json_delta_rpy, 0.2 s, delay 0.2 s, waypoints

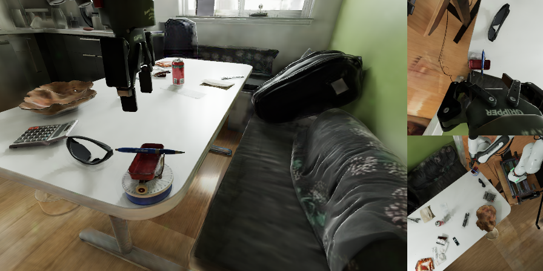R 441 -213 188, 0 0 -100, 78 63 -1, 89. Camera 263 -508 317, 66 55 -51, 65 -76 3

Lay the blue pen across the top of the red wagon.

{"arm": {"position": {"x": 3.1, "y": -2.3, "z": 0.7}, "rotation": {"roll": 0.1, "pitch": -0.4, "yaw": 0.6}}}
